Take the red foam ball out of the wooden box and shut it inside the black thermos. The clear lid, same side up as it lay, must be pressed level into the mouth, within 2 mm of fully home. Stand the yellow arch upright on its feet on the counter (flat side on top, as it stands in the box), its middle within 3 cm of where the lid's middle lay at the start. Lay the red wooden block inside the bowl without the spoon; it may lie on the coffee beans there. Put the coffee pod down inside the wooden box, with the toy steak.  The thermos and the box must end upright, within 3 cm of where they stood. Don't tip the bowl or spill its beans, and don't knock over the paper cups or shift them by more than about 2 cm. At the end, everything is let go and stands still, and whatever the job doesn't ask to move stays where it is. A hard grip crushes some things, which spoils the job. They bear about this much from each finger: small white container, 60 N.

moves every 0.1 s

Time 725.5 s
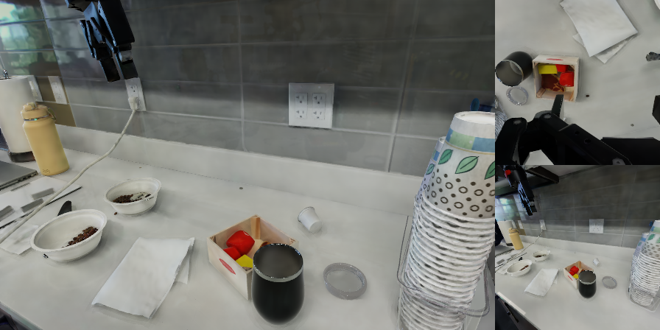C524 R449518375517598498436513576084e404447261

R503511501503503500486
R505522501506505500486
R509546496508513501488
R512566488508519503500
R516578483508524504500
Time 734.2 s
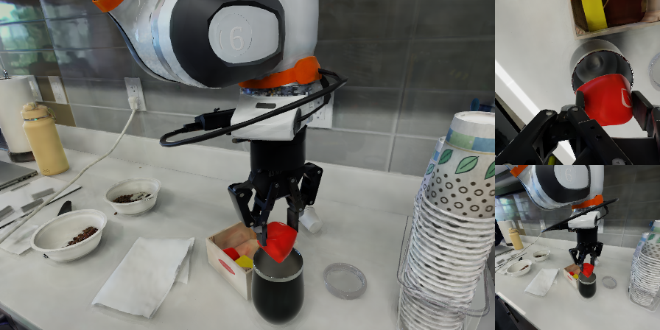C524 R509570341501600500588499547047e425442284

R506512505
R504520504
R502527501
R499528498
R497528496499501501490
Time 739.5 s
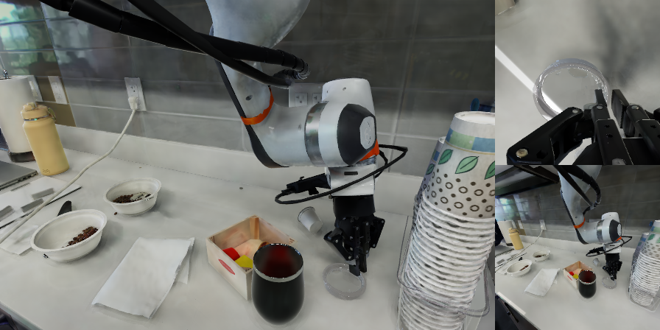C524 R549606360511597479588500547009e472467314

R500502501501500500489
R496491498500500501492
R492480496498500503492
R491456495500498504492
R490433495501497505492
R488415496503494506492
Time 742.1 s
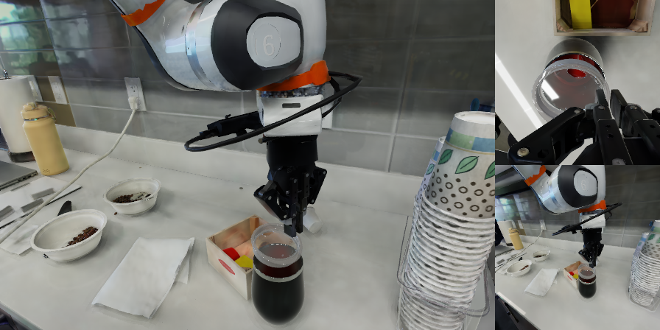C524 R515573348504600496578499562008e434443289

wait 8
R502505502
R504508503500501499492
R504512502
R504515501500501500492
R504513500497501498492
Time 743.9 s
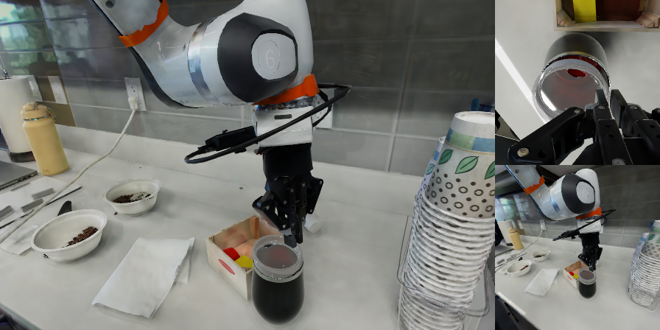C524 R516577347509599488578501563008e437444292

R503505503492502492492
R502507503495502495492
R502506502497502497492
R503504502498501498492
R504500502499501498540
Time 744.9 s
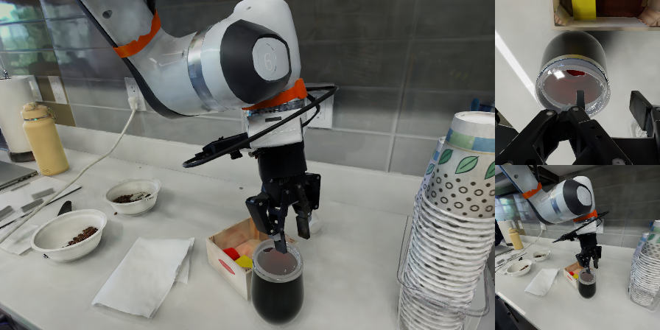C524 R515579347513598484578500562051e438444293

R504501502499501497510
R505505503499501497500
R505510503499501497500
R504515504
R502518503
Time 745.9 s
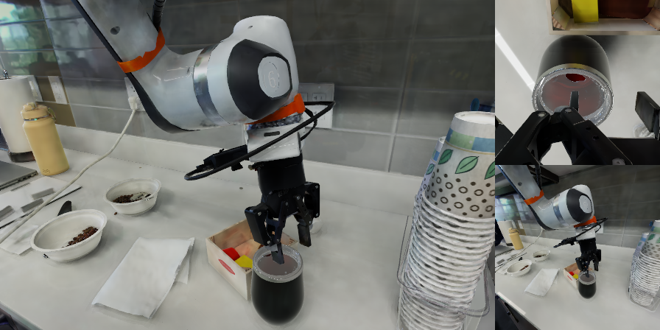C524 R515584347513597482579501562056e441445295

R503504502
R502504502
R501504501
R500505501
R500505500
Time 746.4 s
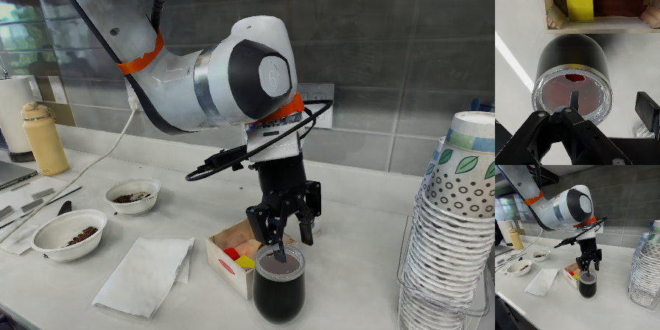C524 R516584347515597482579499561056e441445295

R499505500
R499505500
R499505500
R499505500
R497492499499500502500
R495480498
R483473513500498507500
R470466528502496512500
R458479541504493517482
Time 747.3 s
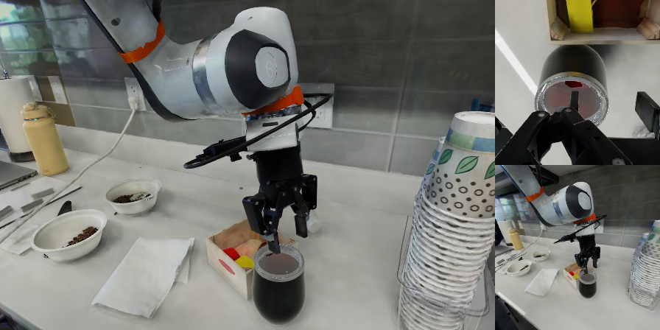C524 R513581352509598484579503561055e441445296

R452496548505490520482
R458515536504490520485
R467529524502491520495
R481524512501493515500
R490513507501495511500
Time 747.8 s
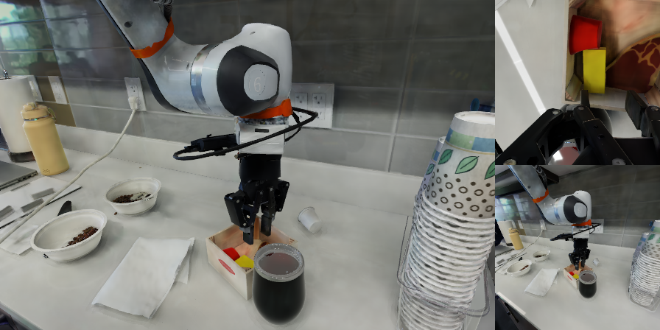C524 R501588362493599487573514567038e445447301

R495501506501497507500
R497493505502497505500
R497489503502497504500
R497489502501497503500
R497490500501498503500
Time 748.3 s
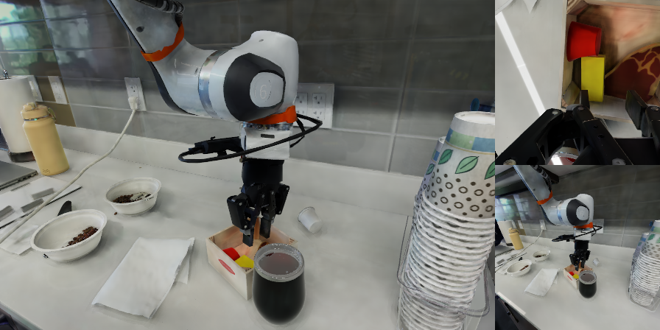C524 R500589364489599488571517569038e447448302

R497492499
R497494498
R497496498
R498498499
R498500499
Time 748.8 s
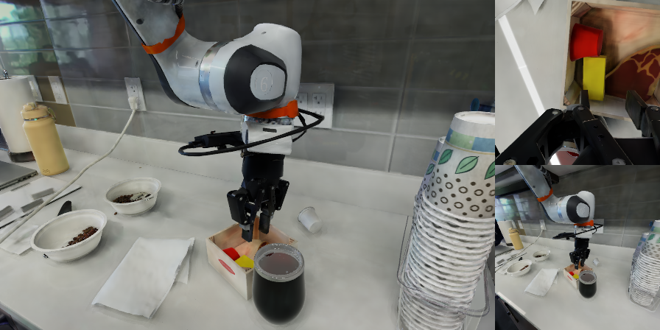C524 R500587364488599488570517570038e446448301

R498501498
R499502498
R499502498
R499501498
hold
hold
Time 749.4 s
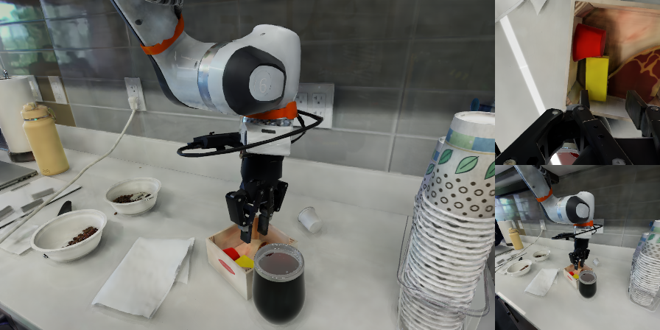C524 R499587363487598488570518569038e446448301

hold
hold
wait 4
R501511502501500498500
R502521502502500498500
R498532499
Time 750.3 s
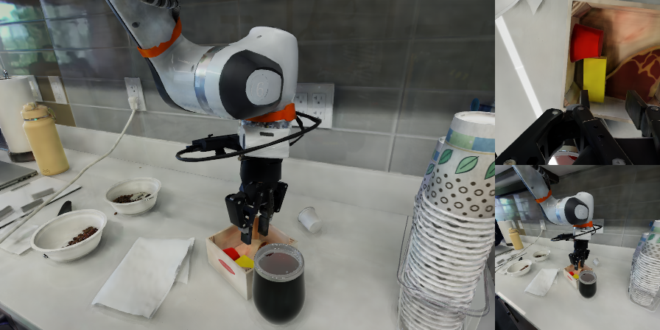C524 R499589364489599490570515570038e446448301

R495540495499500500500
R495541494
R496539494
R499534496497500500500
R501529497497500500500
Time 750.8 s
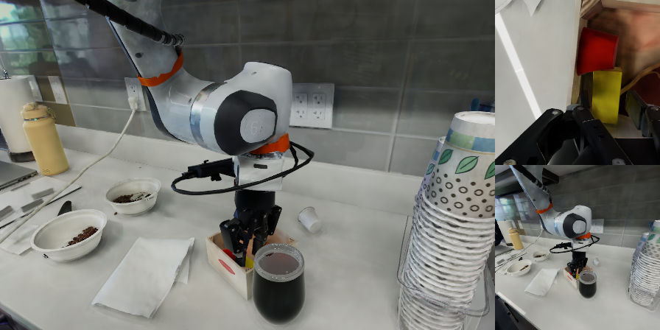C524 R496600361488599490570516570038e451450305

R503521499
R504514500
R505509501
R505507501
R505507502498500499461
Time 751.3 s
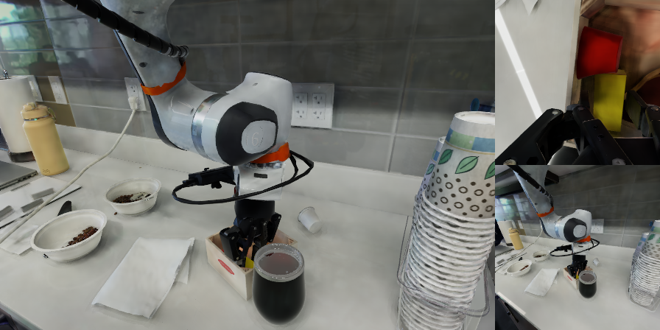C524 R496603361487599490570516570037e453452306

R505507502498500499461
R504506502498500499464
R504506503498500499470
R500494501498500501470
R497481500497500503470
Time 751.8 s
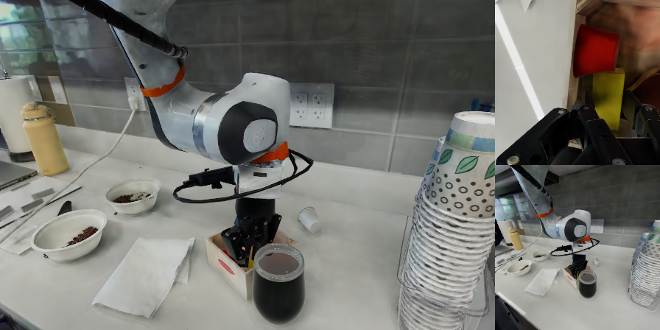C524 R497603361489599488570517570030e453452306

R497461503497500503490
R497441506498500502490
R505423509500496501490
R511413509502492500490
R533430506503487500490
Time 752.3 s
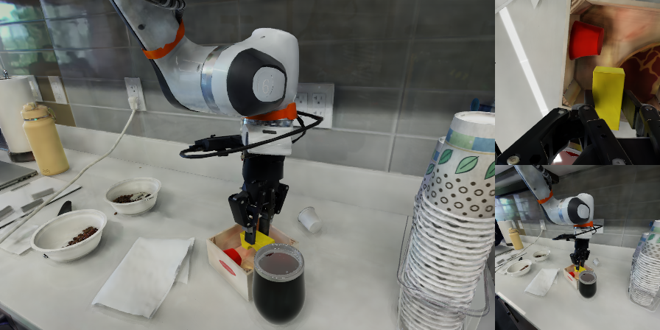C524 R502585364490598485568518571030e448448302

R553452502503485501490
R569481492502483502490
R580502484501482503490
R574529483500481503490
R564549487500480504490
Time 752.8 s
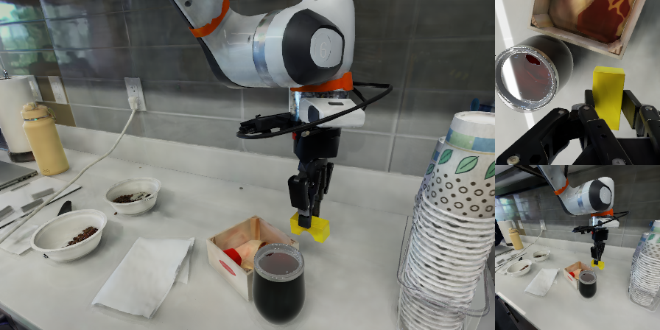C524 R526579360494599486555515583030e453451302

R545564495500480503490
R531571501500481503490
R518557504500485503490
R512541505500490503490
R509524504501493502490
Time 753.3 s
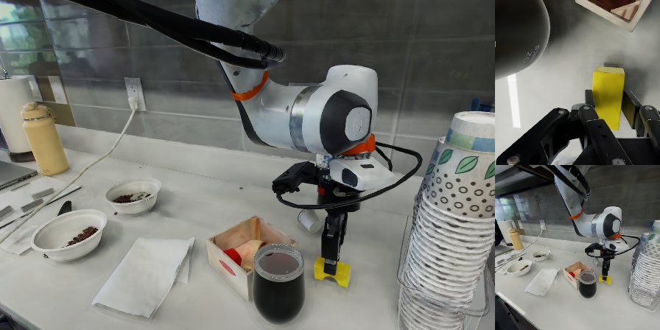C524 R535603358494598483541518590030e469462310

R507514503501495501490
R505505502501496501490
R502504501501496501490
R501504500501496501490
R501504500501497501490
R500504500501497501490
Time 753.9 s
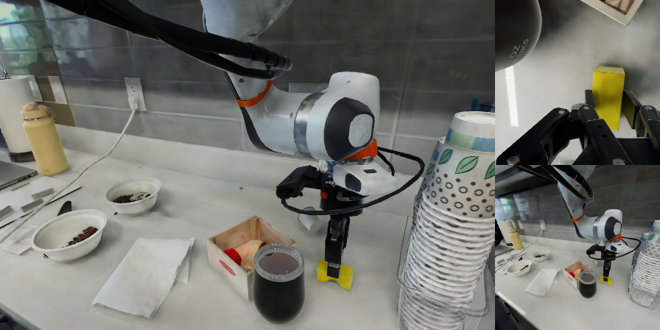C524 R537604359494598483540518590030e471464311

R500504500501497501490
R500504500501497501490
R500504500
R499504500
R499504500
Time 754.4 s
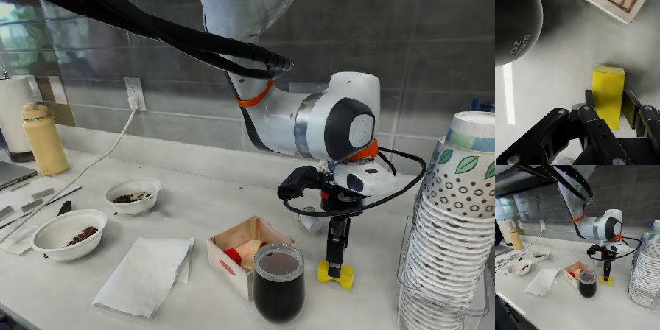C524 R537604359495598484537517591030e471464311

R499504500
R499504500
R499504500
R499504500501500501514
R499504500501500501514
R495490498500500503514
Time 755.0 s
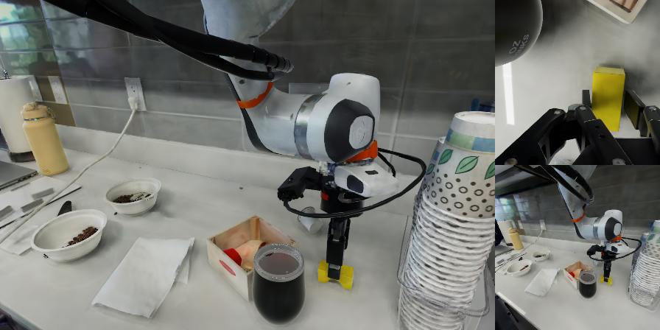C524 R537605359494598483537517591040e470463310

R492476496499500504508
R492445497501496504500
R491419499504491505500
R481402502508485505506
R469396504511480505506
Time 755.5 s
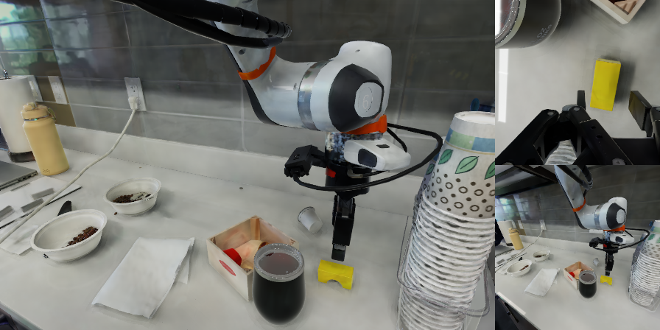C524 R538590360492599486526515595047e465458307

R443418505513475505505
R419444504513472505500
R402471502515466504500
R395486501518461503500
R404506499522455501500
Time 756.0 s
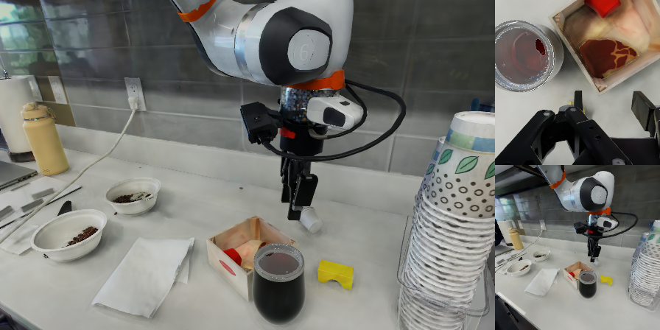C524 R513576367487599503484495599050e447447298

R416519496523453499500
R441518492517464497500
R456523490514470497500
R466525492513473497500
R476516495510481497500
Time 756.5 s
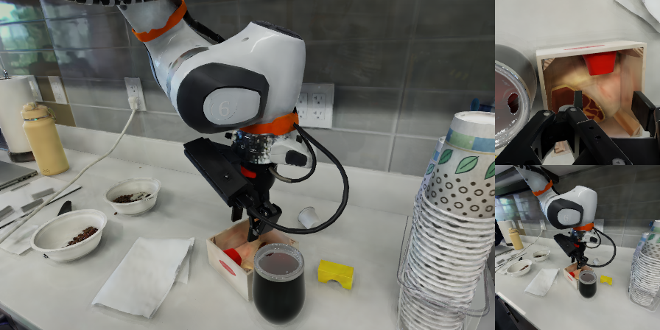C524 R494586367483597517444476579050e439445296

R484508496506489498500
R491499499503495498500
R494494501503498499500
R494493501
R493493501
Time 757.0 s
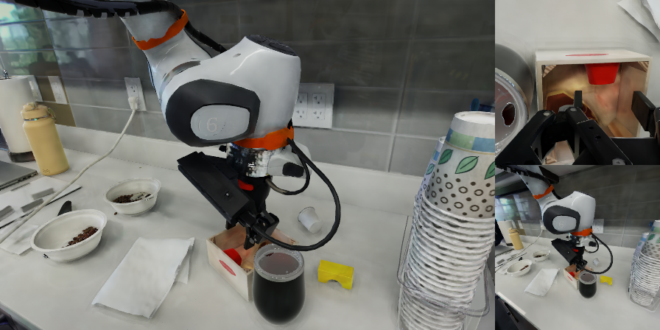C524 R492589366482596520438474574050e440445297

R494494500
R495494499
R497494498
R498496497
R499498498
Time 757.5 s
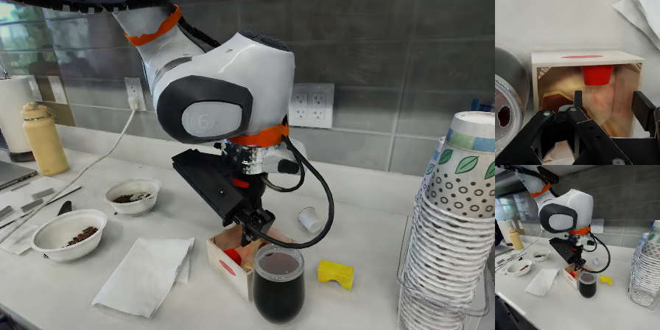C524 R491587366483596521438474574050e438444296

hold
hold
hold
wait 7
R501511505498501498500
R501520509496502495500
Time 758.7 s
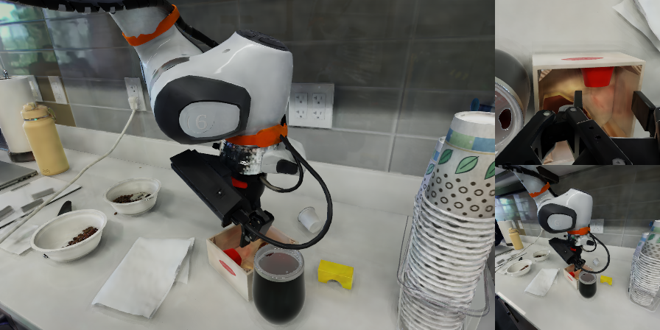C524 R491588366484597520437474574050e438445296

R499531510495503494500
R495538509493503495500
R493539506494503497500
R494537504496502498500
R497531502497502499500
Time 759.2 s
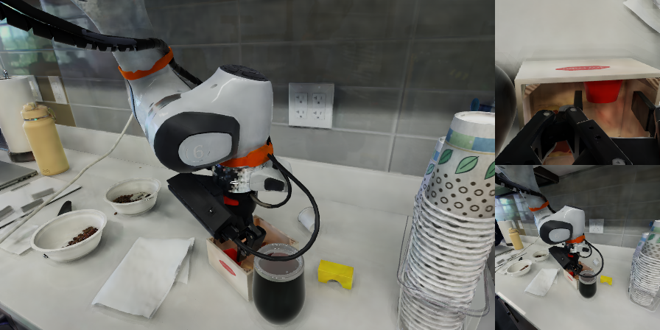C524 R488600368488598515437481575050e445448302

R500526500498502499500
R501516501
R503508502
R503503503
R504500504
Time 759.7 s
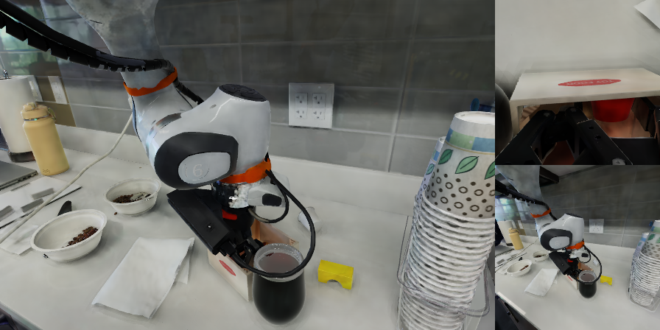C524 R487605367488598515438481576050e450450305

R504499504499501499460
R503500504499501499460
R503500503499501499460
R502501502499501500461
R501490498498501501461
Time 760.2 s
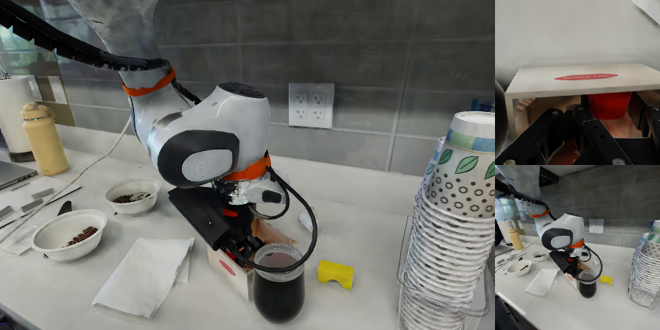C524 R488605369489598514438482576038e449450305

R501479494497501502461
R504458494497500502490
R506439495
R496427501500494499490
R484422504502488496490
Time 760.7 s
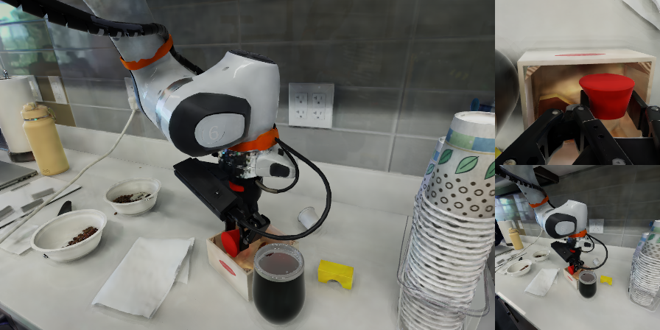C524 R490592370488598512437483576038e442447300

R457440507501480495490
R434460509501473494490
R416479507499469494490
R410491504499468494490
R412495502499469494490
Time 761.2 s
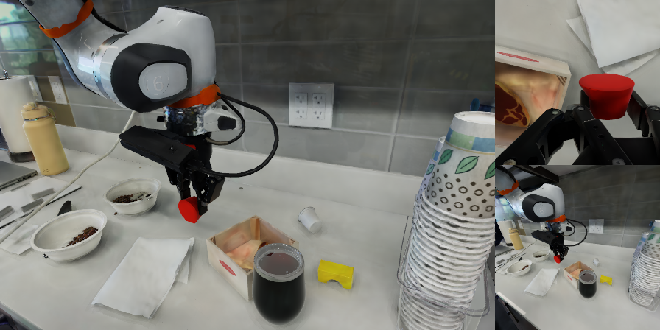C524 R466580379491599510416487553038e425443292

R416496502499469494490
R420497503500470494490
R421499504500470494490
R423503506499469494490
R424506507499469494490
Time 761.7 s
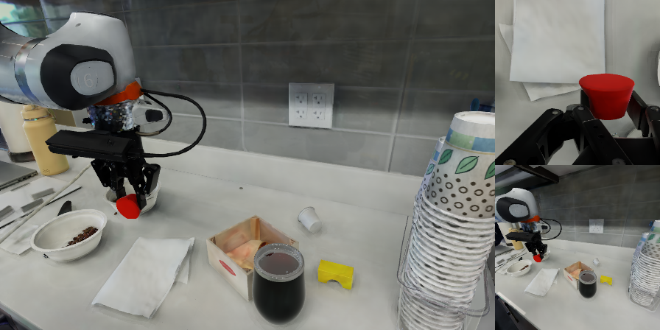C524 R433580383494600505402493520038e417443290

R425509509499470495490
R424511512499471496490
R423515516498471497490
R421518519497471498490
R432521518497476499490
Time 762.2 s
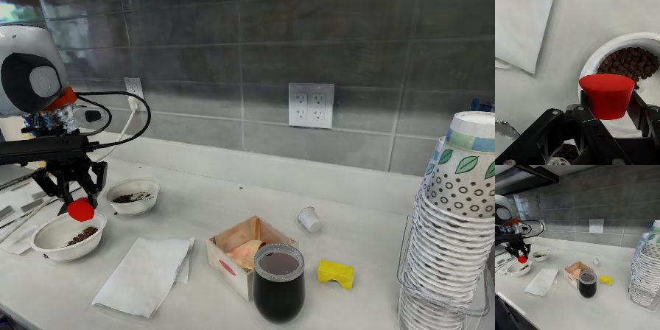C524 R405583387501600502402501482038e417444295

R444523516497481501490
R465519511498489502490
R482513507498494502490
R493507504498498502490
R498502503
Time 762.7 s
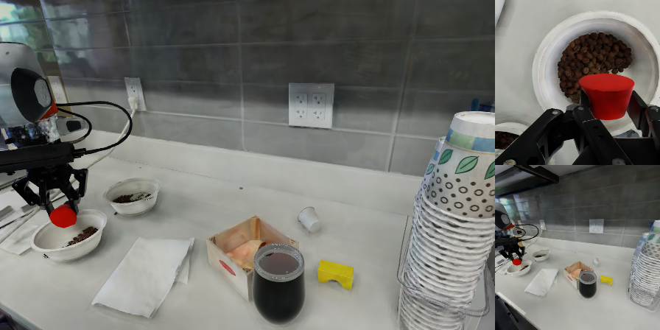C524 R393589390500600500405500469038e422446306

R500499502
R502498501
R503499500
R503499499
R503499499
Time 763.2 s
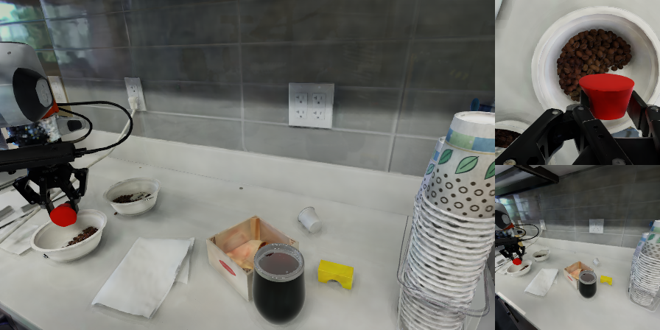C524 R393589391499600500405499470038e422446307

R502499499
R501499498
hold
hold
hold
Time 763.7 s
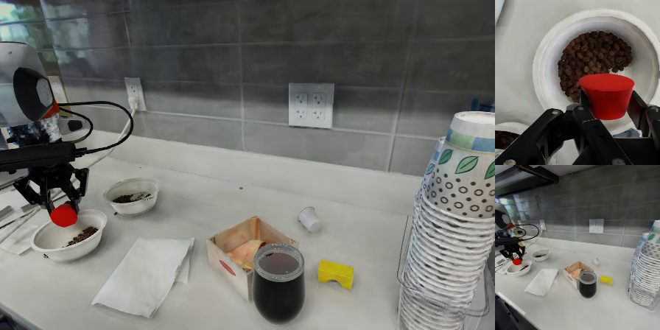C524 R393589390499600500405499470038e422446307

hold
hold
hold
R499507503502499500490
R497515506503500501490
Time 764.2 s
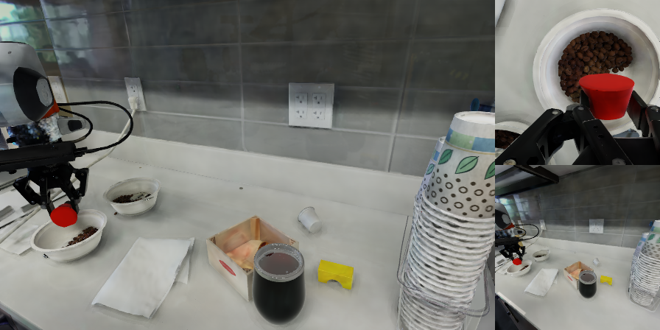C524 R393589391500600500405500468038e423447308

R497527505
R496537502501502502490
R495542498499503502490
R493542495498503502490
R492531497499503502490
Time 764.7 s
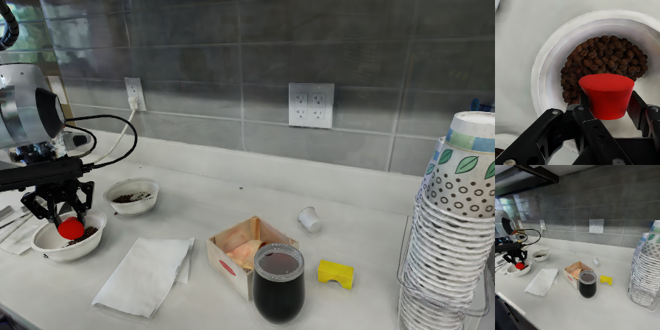C524 R395599390501600500406501467038e427450315

R491520500500503502490
R492511503501503502490
R493507503501503501490
R494507502501503501514
R494506501501502501513
